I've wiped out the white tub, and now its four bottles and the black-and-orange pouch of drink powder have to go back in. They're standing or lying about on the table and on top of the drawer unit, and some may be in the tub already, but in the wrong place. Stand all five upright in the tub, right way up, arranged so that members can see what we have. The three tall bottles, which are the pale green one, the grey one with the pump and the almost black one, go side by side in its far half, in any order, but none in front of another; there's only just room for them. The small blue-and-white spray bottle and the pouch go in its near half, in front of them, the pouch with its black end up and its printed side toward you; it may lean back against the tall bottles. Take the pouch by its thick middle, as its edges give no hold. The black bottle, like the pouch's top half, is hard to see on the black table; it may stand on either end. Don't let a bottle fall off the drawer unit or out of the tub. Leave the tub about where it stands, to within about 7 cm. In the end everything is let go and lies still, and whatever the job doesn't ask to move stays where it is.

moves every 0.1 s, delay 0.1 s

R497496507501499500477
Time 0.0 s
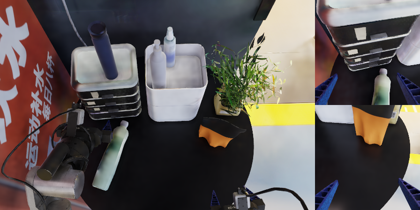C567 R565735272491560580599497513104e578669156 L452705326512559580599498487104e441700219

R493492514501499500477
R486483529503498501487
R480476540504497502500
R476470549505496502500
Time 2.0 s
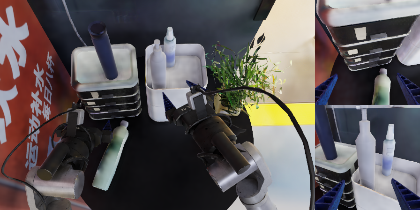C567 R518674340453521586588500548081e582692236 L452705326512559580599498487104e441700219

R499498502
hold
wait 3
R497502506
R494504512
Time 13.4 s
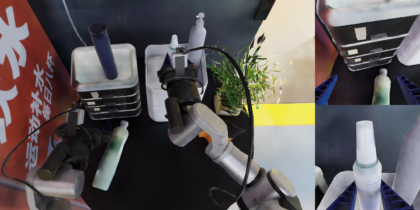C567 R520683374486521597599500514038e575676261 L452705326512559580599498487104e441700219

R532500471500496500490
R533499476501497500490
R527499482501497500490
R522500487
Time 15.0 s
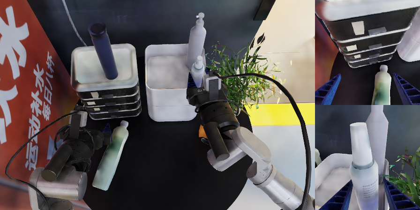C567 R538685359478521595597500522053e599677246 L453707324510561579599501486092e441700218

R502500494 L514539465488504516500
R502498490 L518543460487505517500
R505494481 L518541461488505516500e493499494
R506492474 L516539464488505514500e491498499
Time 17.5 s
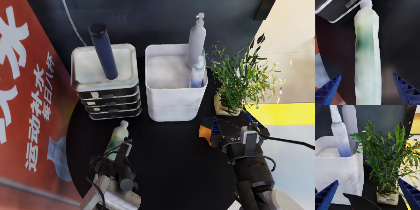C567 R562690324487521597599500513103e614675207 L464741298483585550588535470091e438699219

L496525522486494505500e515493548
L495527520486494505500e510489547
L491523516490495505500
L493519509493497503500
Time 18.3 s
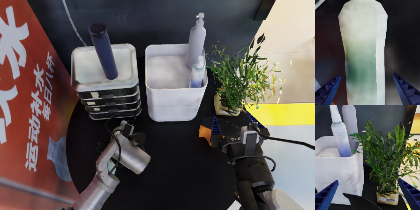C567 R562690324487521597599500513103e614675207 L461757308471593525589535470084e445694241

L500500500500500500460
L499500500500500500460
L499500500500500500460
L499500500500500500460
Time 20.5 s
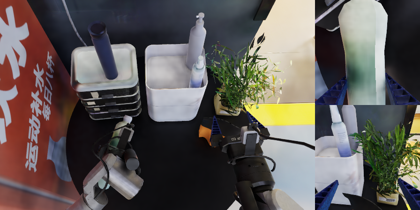C567 R562690324487521597599500513103e614675207 L467739308486585551590532471062e434696232

L536449509521506486490
L538446510521507486490
L536447511520506486490
L535446514519506487490
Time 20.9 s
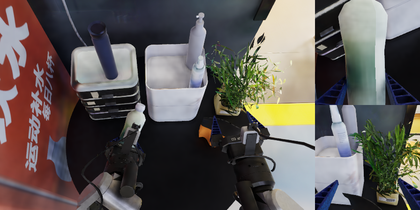C567 R562690324487521597599500513103e614675207 L482718313506567574593522472062e433696228

L535446514517506488490
L536445517517505488490
L536444518517505488490
L534445519516505489490
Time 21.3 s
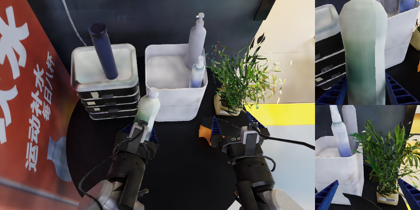C567 R562690324487521597599500513103e614675207 L496696319522544587594514469062e435697230

L534444520515505490490e510494527
L533445521515504490490e510491530
L533444521516505490490
L532449527515505490490
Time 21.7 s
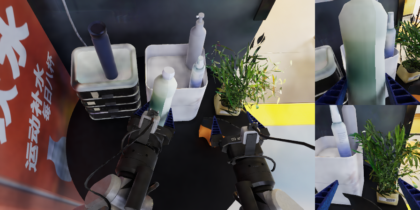C567 R562690324487521597599500513103e614675207 L510674327533520592593507465062e439694239

L529453535514504490490
L520467548512503492490e505482533
L513478557510502494490e501479534
L504492564507500497490
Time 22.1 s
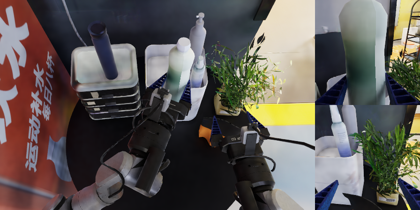C567 R562690324487521597599500513103e614675207 L521658343540498592592501460062e444690250

L502498565506501497490
L499512564504500498490
L498521561503500499490
L499530548e521488513
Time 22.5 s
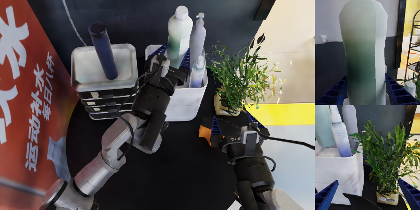C567 R562690324487521597599500513103e614675207 L522659369541489590591500458062e449683259

L498532537
L500528521
L500523510
L498516504
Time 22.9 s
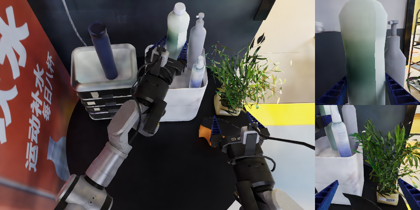C567 R562690324487521597599500513103e614675207 L522670381541489590591501458062e457681261

L498515502
L499509501
L500507501
L499503501
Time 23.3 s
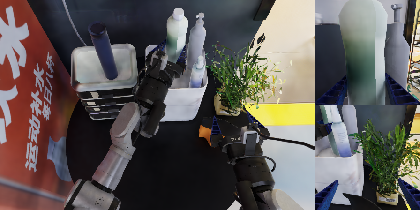C567 R562690324487521597599500513103e614675207 L522677382541489590591501458062e462682259

L499502500
hold
hold
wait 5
L500501500499500500514
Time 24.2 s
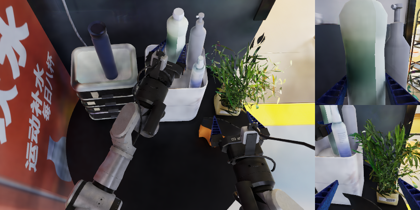C567 R562690324487521597599500513103e614675207 L521677382541488590591500458062e463682258

L500501500499500500511
L500501501500500500509
hold
hold
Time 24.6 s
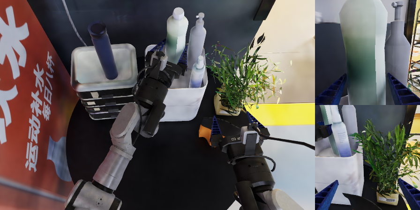C567 R562690324487521597599500513103e614675207 L521677382541489590591500458072e463682259

hold
L498498495
L495498489
L490500478
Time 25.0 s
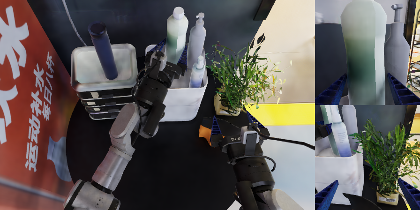C567 R562690324487521597599500513103e614675207 L521677381541489590591500458072e460683258

L488499470
L478488468498494501500
L469476469497488501500
L465461474496483500491
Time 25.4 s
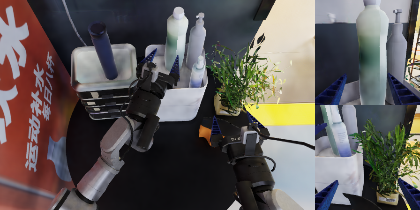C567 R562690324487521597599500513103e614675207 L512674370534492594594500466072e449688253

L459457480494479500491e493493509
L456457477495478500494e497490513
L454460473496478500500
L456473470496481499500
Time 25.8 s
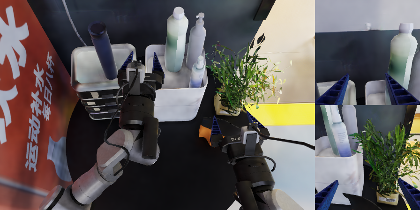C567 R562690324487521597599500513103e614675207 L493660360503501600600500497064e445687254

L457481468496483499500
L463490472496487500500e493494506
L471493477497490499500e489493508
L480493484499493500500
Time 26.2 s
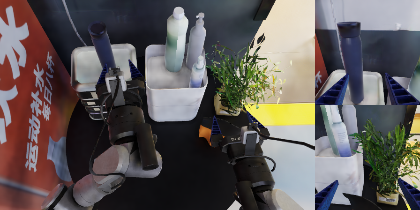C567 R562690324487521597599500513103e614675207 L476654348480508598598500520064e446686256

L488495490500496500500
L494498495
L497499499
hold
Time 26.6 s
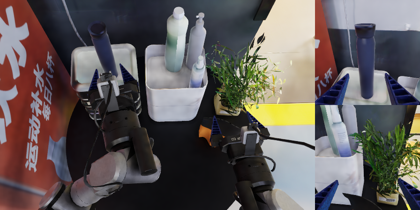C567 R562690324487521597599500513103e614675207 L472652344475509597597500525064e445685256

hold
L497501508
L495502517
L491503527
L490503531
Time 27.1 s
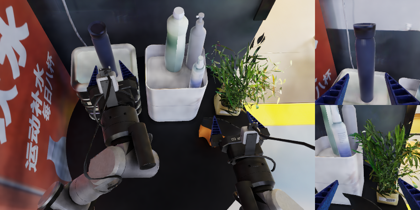C567 R562690324487521597599500513103e614675207 L471653349476509597597500524064e444684257

L492502522
L494501517e493491509
L495501518e492489510
L496500513
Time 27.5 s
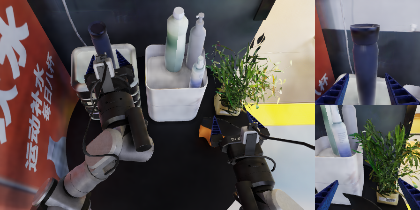C567 R562690324487521597599500513103e614675207 L468654358475509596597500525064e442682260

L498500510
L497500512
L497500508500499500460
L498499503500499500460
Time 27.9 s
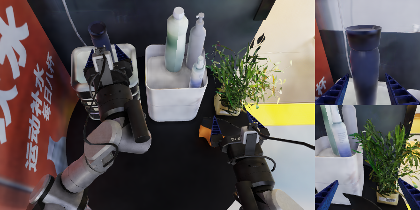C567 R562690324487521597599500513103e614675207 L467655362475509596597500525056e441680262

L500498500500500500460
L500499500500500500460
L500499500501500500460
L499499501501500500460
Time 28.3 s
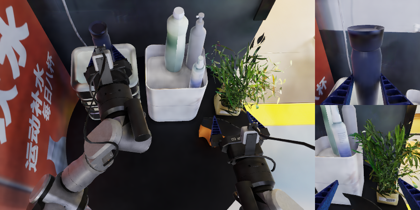C567 R562690324487521597599500513103e614675207 L467655363475509596597500525045e441679262

L500495501
L499491500
L500485500
L500482500e498489510
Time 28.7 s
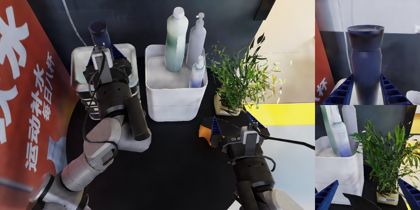C567 R562690324487521597599500513103e614675207 L467653363475509596597501525045e441679263

L500487500e498491507
L500494500
hold
hold
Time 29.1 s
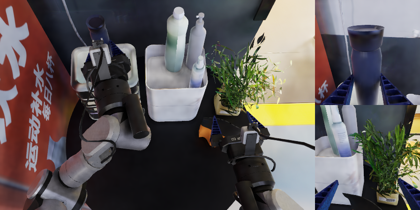C567 R562690324487521597599500513103e614675207 L467649363475508596597500525045e441676265

L508499502500503500490
L516499505500506499490
L530497510500512499490
L540497513500517500490
L547496516501520500490
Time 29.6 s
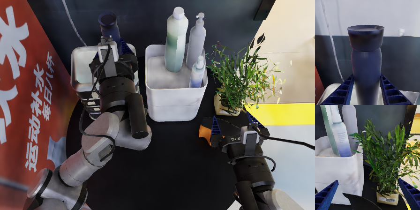C567 R562690324487521597599500513103e614675207 L477649366488509599599500512045e441675266

L552497518501522500490
L554499519500523500490
L552502520500522500490
L531524519500513500490
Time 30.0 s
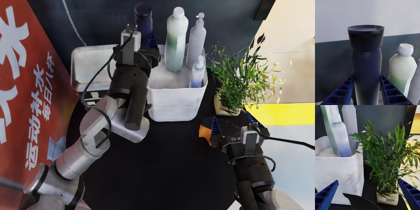C567 R562690324487521597599500513103e614675207 L499649373522509597598499478045e440672268

L510545518500504500490
L501552514
L499542510
L499529505
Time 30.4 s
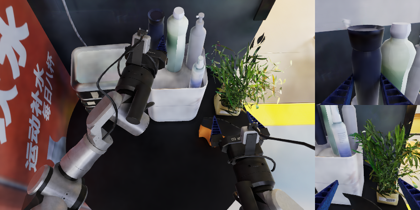C567 R562690324487521597599500513103e614675207 L505664380529509595596499471045e442674267

L500524502
L500516501
L500513500
L500509500
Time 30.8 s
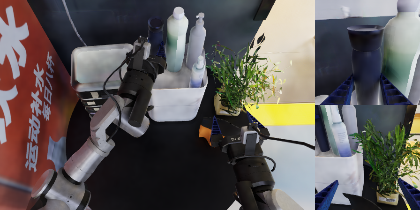C567 R562690324487521597599500513103e614675207 L504672381529509595596499471045e443677264

L501508500
L500505500
hold
hold
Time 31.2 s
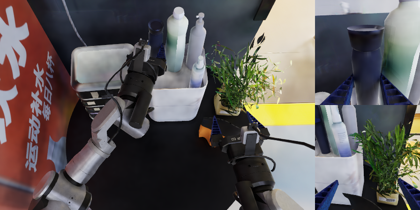C567 R562690324487521597599500513103e614675207 L505675381529509595596499471045e443678263

hold
R498504494499502500500 L500500500500500500514
R497508488497504500500 L500500500500500500507
R493520475494508502500 L500500500500500500505
